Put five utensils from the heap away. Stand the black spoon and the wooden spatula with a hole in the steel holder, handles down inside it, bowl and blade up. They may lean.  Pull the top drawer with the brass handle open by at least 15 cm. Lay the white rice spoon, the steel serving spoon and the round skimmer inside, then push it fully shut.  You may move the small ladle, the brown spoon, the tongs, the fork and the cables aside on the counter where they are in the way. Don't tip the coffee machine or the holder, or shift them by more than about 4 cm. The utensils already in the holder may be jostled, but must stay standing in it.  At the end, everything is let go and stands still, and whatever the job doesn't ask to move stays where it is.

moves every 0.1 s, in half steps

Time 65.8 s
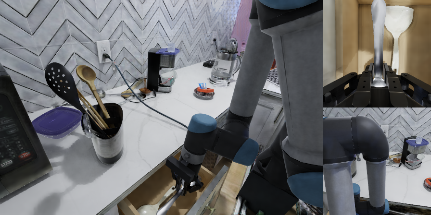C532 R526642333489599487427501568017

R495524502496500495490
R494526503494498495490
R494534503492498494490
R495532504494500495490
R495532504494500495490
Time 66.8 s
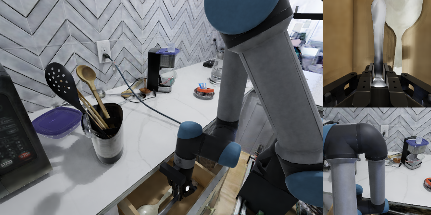C532 R525653334496598480426511567017

R500508500
R499500502500500500516
R499500502500500500516
R500500500500500500516
R499500502500500500508
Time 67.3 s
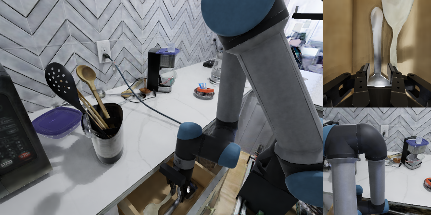C532 R525654334496598480426511567033

hold
hold
hold
hold
hold
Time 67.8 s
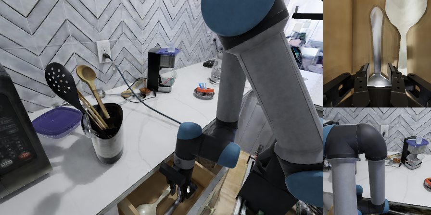C532 R525654334496598480426511567034

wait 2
R504478500515500497500
R510454503529500493500
R514426503532500494500
R515416506525498495500
R516402504514498498500
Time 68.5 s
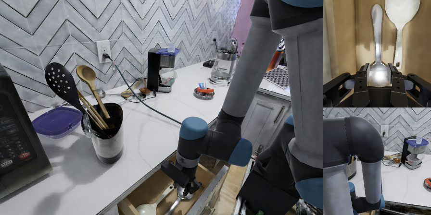C532 R527640335500600498426501567034

R515392506508498497500
R509388514
R503392524499500502500
R489400542
R480406551498504504500
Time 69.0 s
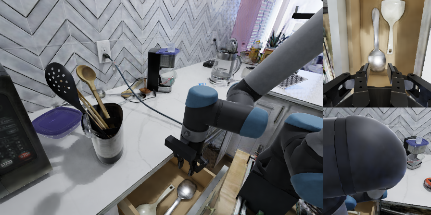C532 R527616340500600499426501567034

R467414566497506505500
R461420574497508505500
R455424582495508506500
R455424582495508504500
R455424582495506506500
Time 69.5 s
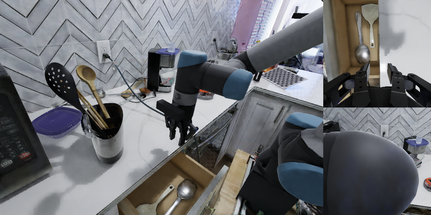C532 R518598358496600495430500572034

R455424582497506505500
R455426582495508504500
R456426583495508504500
R473454551496504503500
R489482521
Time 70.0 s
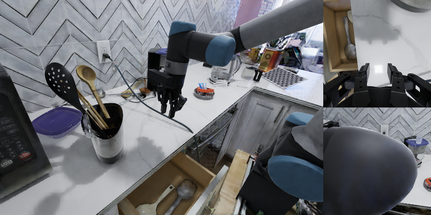C532 R510583374492599493434500575034

hold
hold
R493500505
R473494522
R445488544
R417486567500496500500
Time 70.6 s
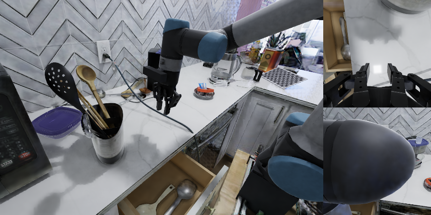C532 R503582379492599493434500575034

R395488585501494498500
R375494600501492498500
R363504606501492498500
R354520611501492498500
R352534610501492498500
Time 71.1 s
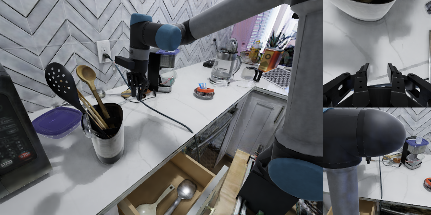C532 R473582403493600494430500571034

R358548604501492498500
R367558595501492498500
R379564584502494496500
R398566570502494496500
R417562556
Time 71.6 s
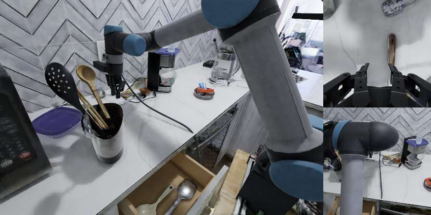C532 R445594424495600495426500568034

R439552538
R462536521500498500500
R484518505
R495508497
R497504496
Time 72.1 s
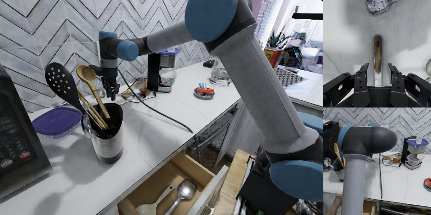C532 R439600429495600495426500567034

R497504496
R499504497
R499502497
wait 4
R501514498
R501526498
R499534497
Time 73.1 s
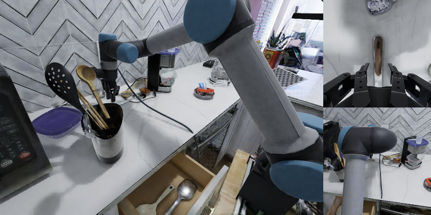C532 R439603428495600495425500566034

R499534497
R499524497
R501524498
R499528497
R499534497
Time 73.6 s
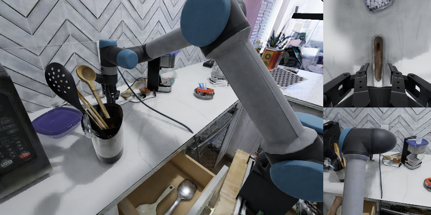C532 R438608428495600495425500566034

R499528497
R501520498
R501516498
R501512498
R501506498
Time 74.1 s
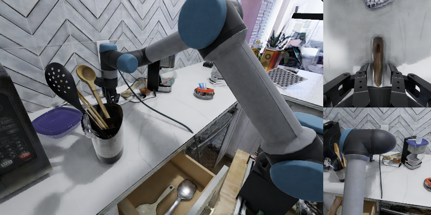C532 R438612428495600495425500566034

R501504498498502499466
R501502498498502499466
R501502498500500500468
R503500499500500500482
R501500498500500500482
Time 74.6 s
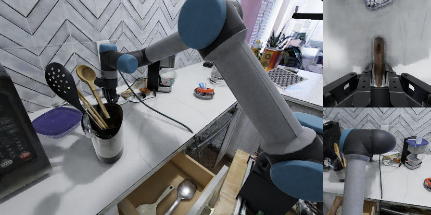C532 R438613427495600495425500567018

R503500499500500500482
hold
hold
hold
hold
R492482494499516497490
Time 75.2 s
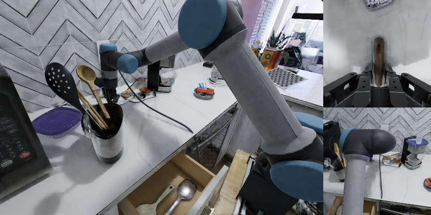C532 R438612427495600495426500567018

R484464487498532499490
R481464490500544500490
R485474499500544500490
R484482505502544501490
R483486507500544500490
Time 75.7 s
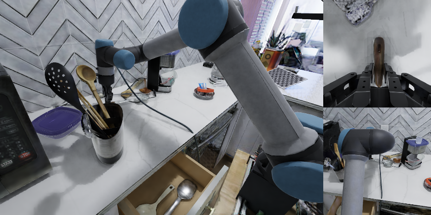C532 R434608426494600496451500587018

R480490508502546501490
R477492509500546500490
R474494507500546500490
R471494507500544500490
R469496507500544500490
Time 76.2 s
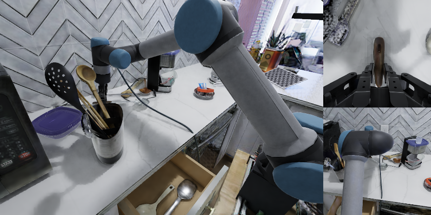C532 R429607428493600499486500599018

R468496506500544500490
R478498504500530500490
R479496505500528500490
R479494505500532500490
R477488506500542500490
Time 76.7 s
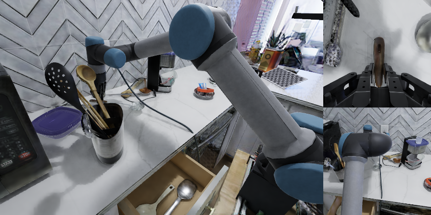C532 R424606429493600501514500599018

R484484505502542501490
R504470502502538501490
R521458500500534500490
R556430493500520500490
R580412490500508500490
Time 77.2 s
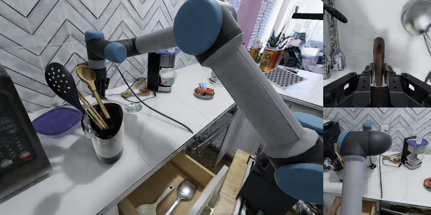C532 R429598428494600502538500593018

R597400483502490501490
R594400479501480503490
R595404471501468503490
R595406466501464503490
R593410456502460501490
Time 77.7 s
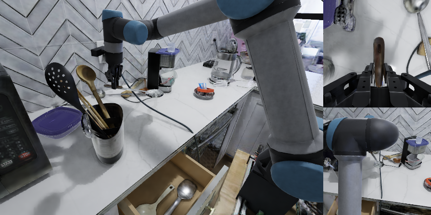C532 R450578421494600501518500598018

R591410451500462500490
R585414441500460500490
R584416435499460502490
R582418430501460503490
R581416427501460503490
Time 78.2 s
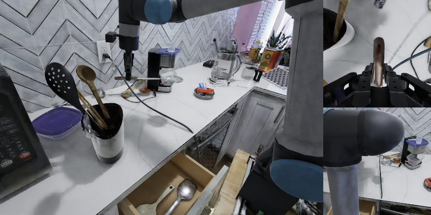C532 R469560406493600499485500599018

R581418427502460501490
R580418425500460500490
R580420425500460500490
R580420425499458502490
R580420425501458503490
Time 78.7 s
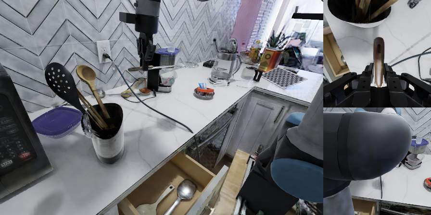C532 R487543389494600496454501589018

R581420423501460503490
R551448450500476500490
R523476478500490500490
R501496498
R501496498
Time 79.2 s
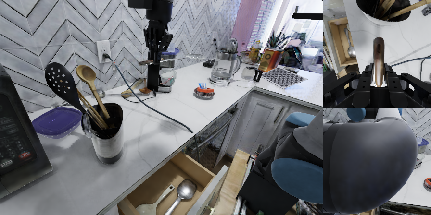C532 R496535382494600496442500581018

R501496498
R501496498
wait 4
R498508495
R490532477500496500490
R480568451501492503490
R475602423501486503490
R479632398503484504490
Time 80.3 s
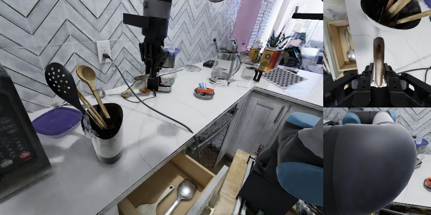C532 R492548371493600496437499578018

R488650376503480504490
R506662356502480505490
R527666345500478504490
R550660344500478504490
R570650349501478503490
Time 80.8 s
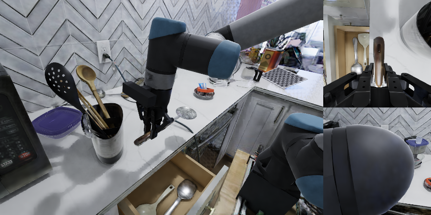C532 R497584338489599496425495566018

R585632359501480503490
R593612379499482502490
R589588404498484504490
R573564430499488502490
R547540457499494502490
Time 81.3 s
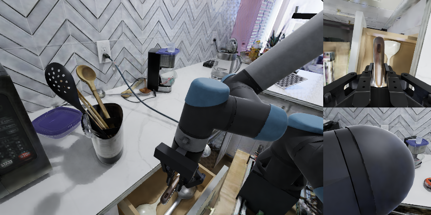C532 R516605314487599494417493556018

R521518482
R506508497
hold
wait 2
R498514499499496502490
R494524499496492503490
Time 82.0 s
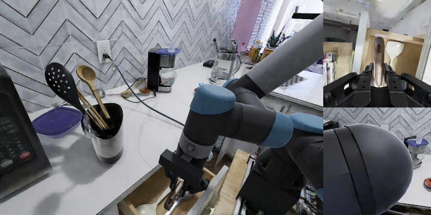C532 R517608313486599493417492555018

R492532498494490503490
R492534498493492505490
R492534498493492505490
R494534499495492506490
R496522500496494503490
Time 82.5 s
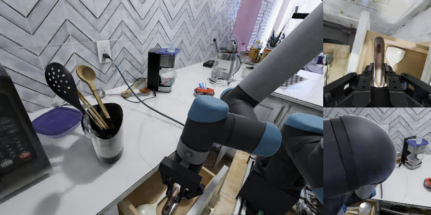C532 R515615312483598487413491549018

R496522500496494503490
R493524501494494503490
R491532500493492505490
R493532501495492506490
R494534499495492504490
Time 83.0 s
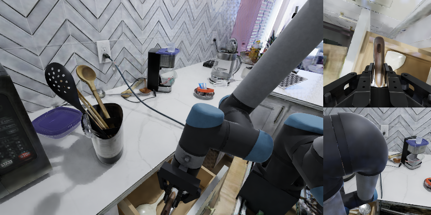C532 R514621312480596482411490544018

R493534501494492503490
R496522500495494502490
R496522503498494504490
R495524504501494503490
R493534505499492502490
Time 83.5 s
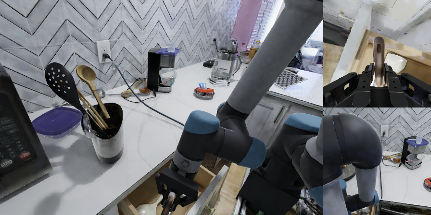C532 R512627312479595479409488539018

R492532507499492502490
R490532506499492502490
R490530506499492502490
R491530509502492501490
R491530513504492502490
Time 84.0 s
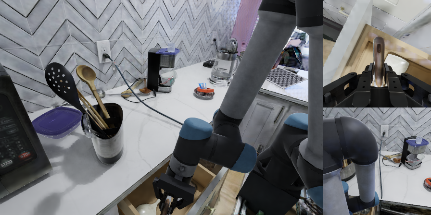C532 R511634313479595478406488533018

R490530515506492501490
R491530513506492501490
R490530515507492499490
R491530513507492499490
R490530515507490499490
